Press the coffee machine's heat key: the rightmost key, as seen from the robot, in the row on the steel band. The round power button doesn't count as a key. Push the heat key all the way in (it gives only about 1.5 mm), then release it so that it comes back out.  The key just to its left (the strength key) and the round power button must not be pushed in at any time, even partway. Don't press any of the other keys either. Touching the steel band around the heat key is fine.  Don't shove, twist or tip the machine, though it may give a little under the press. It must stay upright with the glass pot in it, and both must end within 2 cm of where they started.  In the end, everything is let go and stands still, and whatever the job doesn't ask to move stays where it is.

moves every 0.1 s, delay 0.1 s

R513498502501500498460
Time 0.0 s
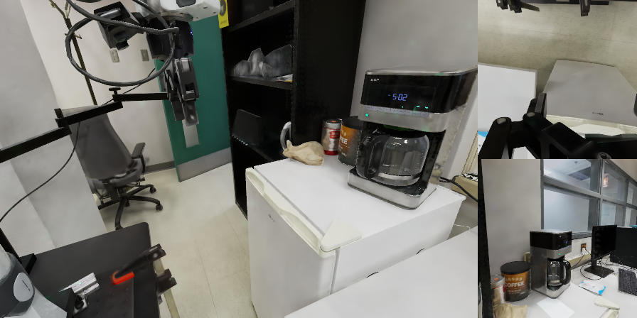C525 R474526351504599491456510589087e384428281

R527495504502499496460
R541493506504499493460
R551491507504499492460
R556491508504499492460
R557491509504498492460
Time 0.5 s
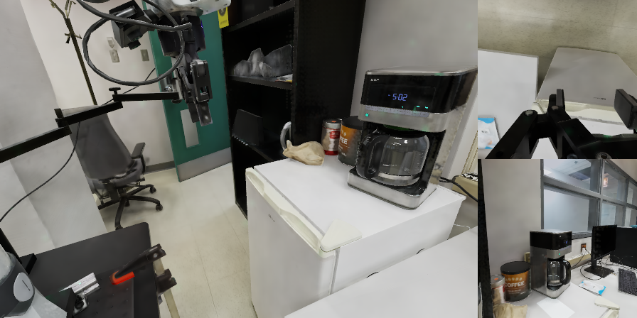C525 R482524352511599495456510589050e386427282

R558492510504498493460
R558492509504498493464
R558493509504498492474
R558493509504498492484
R558493510504497492493
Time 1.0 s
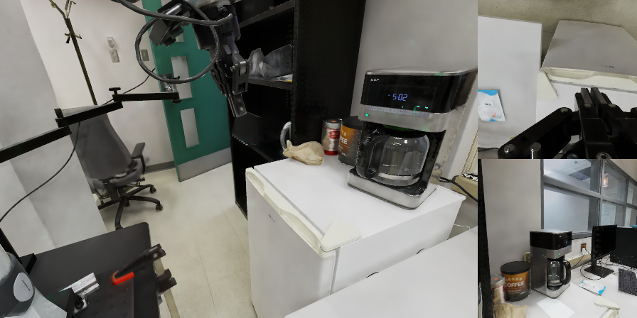C525 R501522355521598501456509590003e394424288

R558493510504497492500
R559493510504498492500
R558494509504498491500
R559494509504498491500
R559495509504498491500
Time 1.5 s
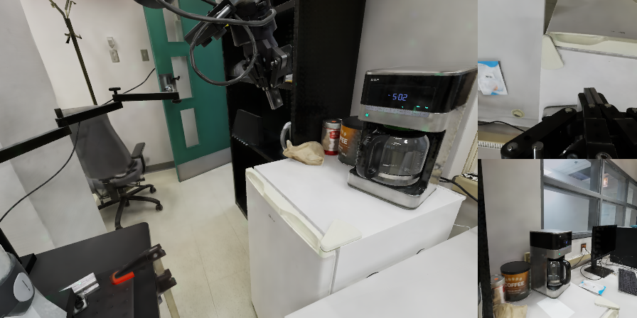C525 R519520358531595507456508589000e404422292

R558495509504498491500
R559495509504497491500
R559496509504497491500
R559496509504497491500
R559496509504498491500
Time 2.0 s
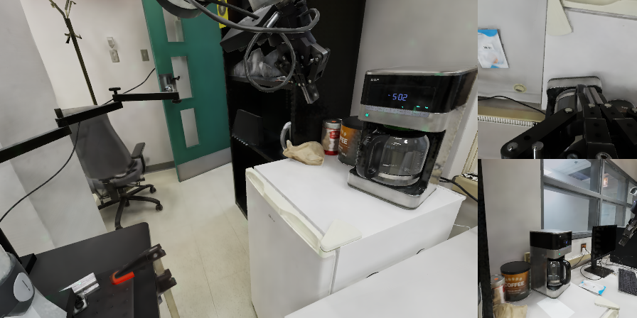C525 R537518361540591513455507589000e416422296

R560497509504498491500
R559497509504498491500
R560497509504497491500
R560497509504497491500
R560497509503498491500
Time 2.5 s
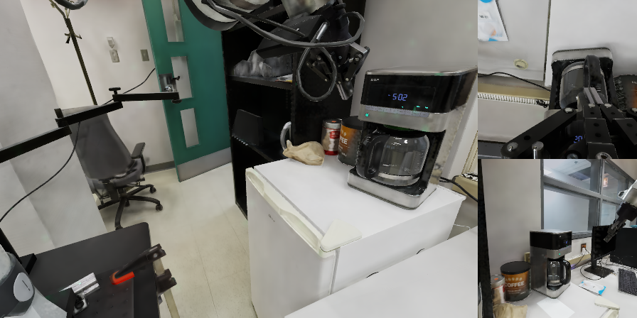C525 R555518363549585519455506589000e429424300

R560498510503498490500
R560498510504498490500
R557499510504498491500
R546499508503498493500
R541498506503498493500
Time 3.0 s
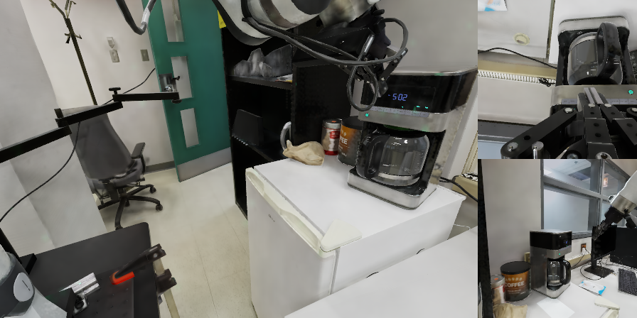C525 R573518366556580523454506589000e442428303

R536496506502498493500
R533495505502498494500
R529496504502499494500
R526496503501499495500
R523496503501499495500
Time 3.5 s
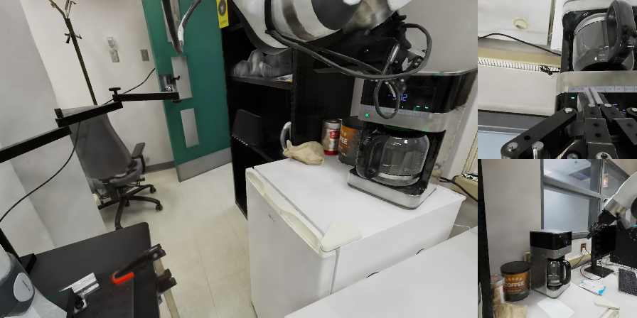C525 R583519368560576526454506589000e450432304

R520496502501498496500
R519495502501498496500
R519495502501499496500
R518495503501499496500
R514496503501499496500
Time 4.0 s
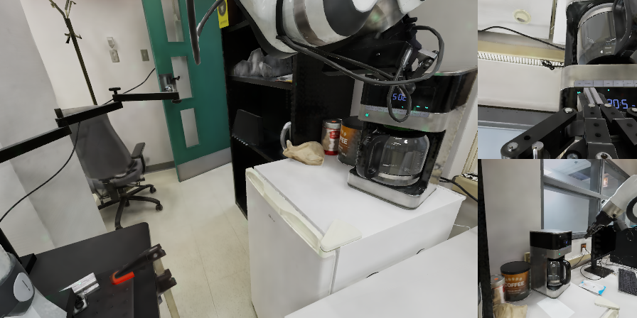C525 R587519368561574527454506588000e453434305

R511496502500499497500
R509496501500499497500
R508495500
R507494500
R507495500
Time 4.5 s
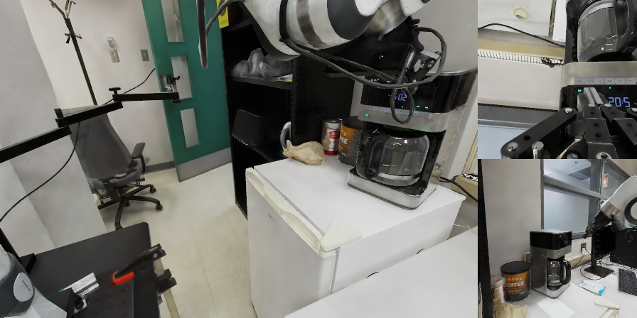C525 R589519369562573528454506588000e454435305

R506496500
R504498500
R503499501
R501500501
hold
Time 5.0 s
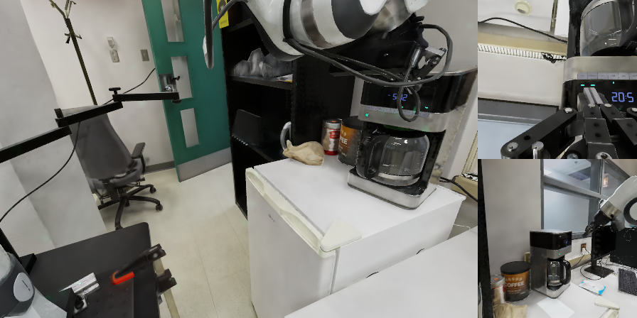C525 R591518369564572528453507588000e455435305

hold
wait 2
R506513502
R512526504
R515530504
R520535507501501501500
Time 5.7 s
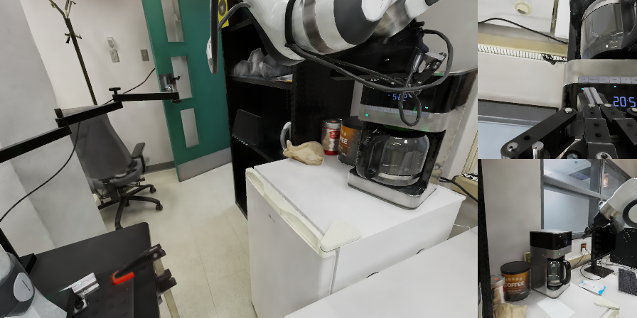C525 R592521369563572528453508588000e457437306

R523536509
R519525508
R520521510
R520517510502501500500
R517511509
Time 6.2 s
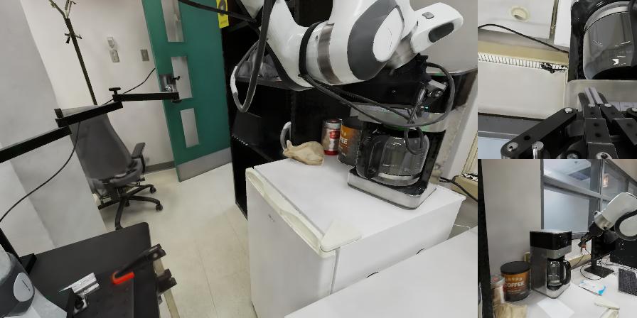C525 R598533371563573528452508588000e465444309

R517508509
R516506510
R515504510
R513503509
R512502508
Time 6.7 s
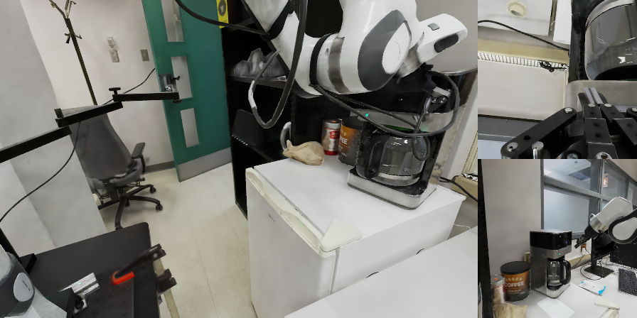C525 R603536373563572528452507588000e469448311

R511501507
R508501506
R507501505
R507501505500502503500
R505501504500502503500
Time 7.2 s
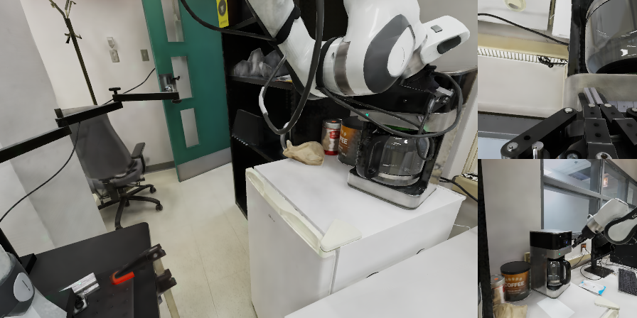C525 R607536376564571529452507588000e472451312

R503501502501502503500
R502501501501502503500
R501501501501502502500
R501501501501502502500
R501501501501502502500
R501501501501502502500
R501501502
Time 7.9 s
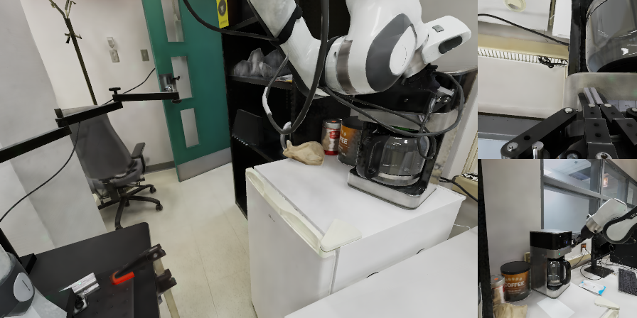C525 R607536376564571529453507588000e472452313

R501500502
R501500502
R501500502
R501500502
R501500502
R501500502
R492500494
R483500486
R472490477
R462479468
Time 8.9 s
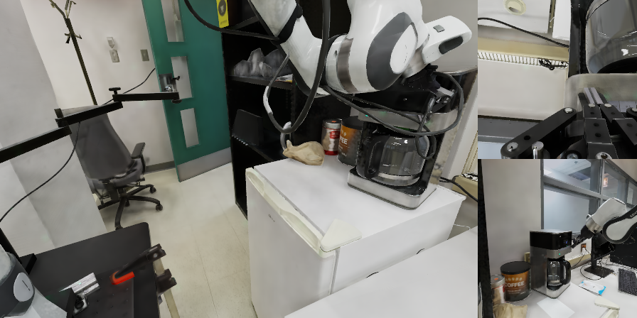C525 R607537376563572528454506589000e472451312

R456462465
R452449465
R453444471498499501540
R455448474497498502540
R461467479497498502540
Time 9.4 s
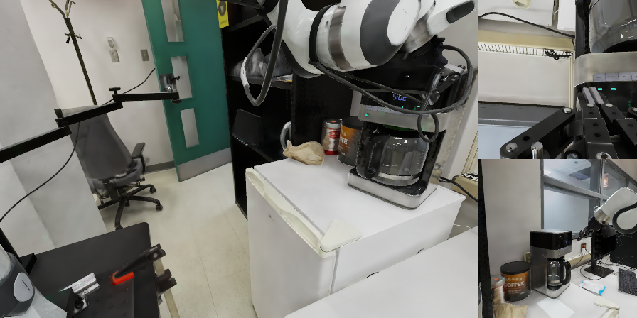C525 R601522369565570529455504589006e465442307

R468485483496498502540
R474499485496498502540
R478506488496498502540
R481506488497498502540
R482504489497498502539
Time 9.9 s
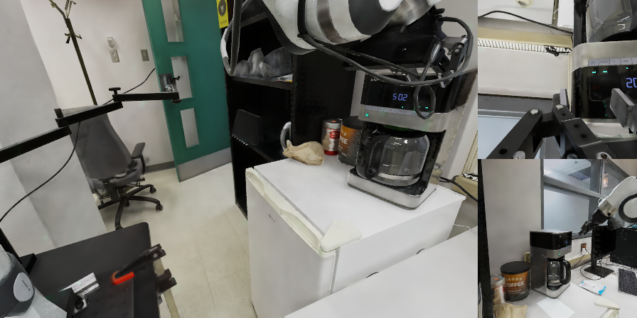C525 R597515367564571529455504589053e458437304

R483503489497499501530
R485504492498499501520
R488506495498500502511
R493506497
R498505499
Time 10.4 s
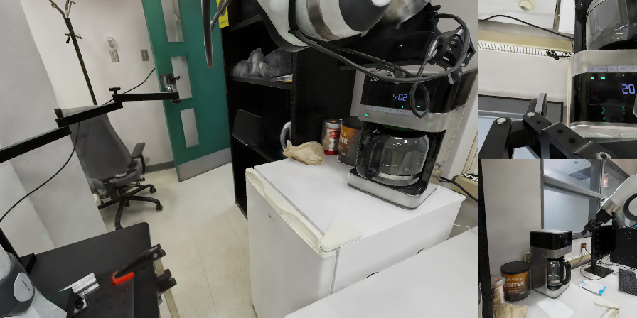C525 R593515365564572528454506588087e455435303

R501503500
R503501501
R504500501
R504500501
R504500501
R504500501
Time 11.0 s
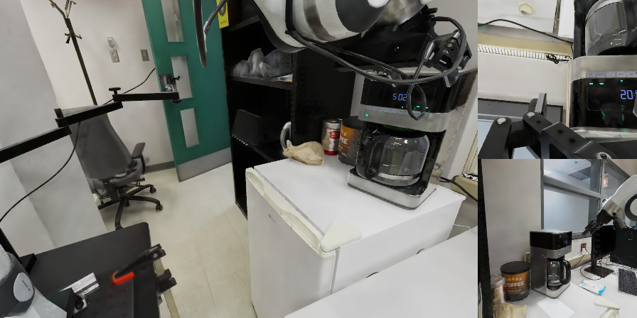C525 R591516364563573528454506588087e454434303

R504500502
R503500503
R503500503
R503500503
R503501502
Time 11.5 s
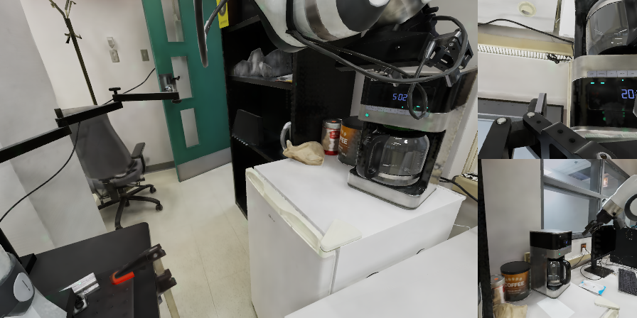C525 R592516364563573528454506588087e455434303

R503501501
R502502501
hold
hold
hold
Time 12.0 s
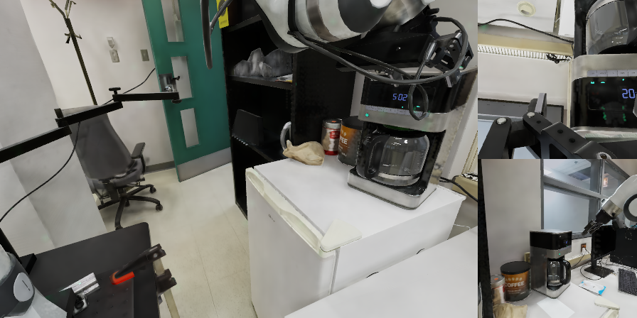C525 R592516365563573528454506589087e455435303

hold
hold
hold
hold
hold
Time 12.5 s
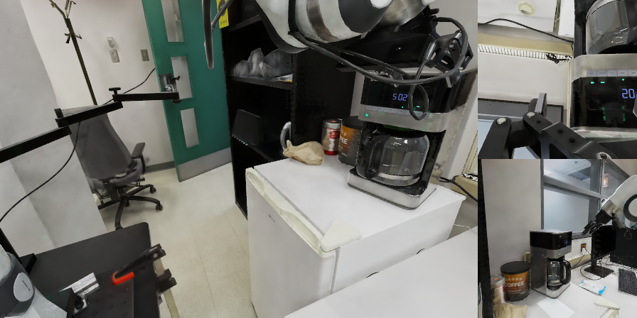C525 R593516365563573528454506589087e455435303

hold
hold
hold
hold
hold
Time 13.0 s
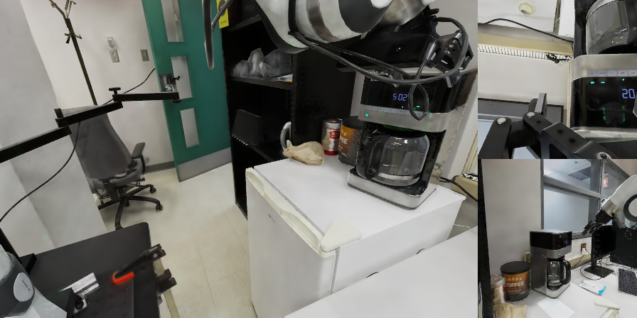C525 R593516365563573528454506589087e455435303

hold
hold
hold
hold
hold
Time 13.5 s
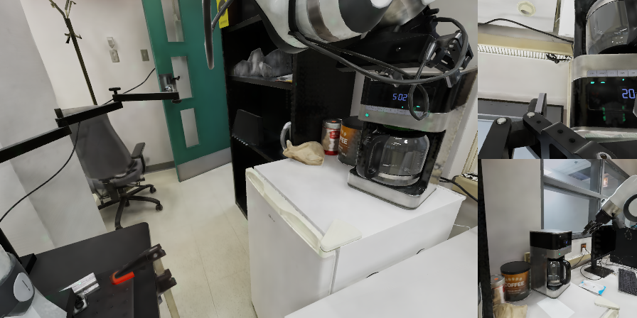C525 R593516365563573528454506589087e455435303

done
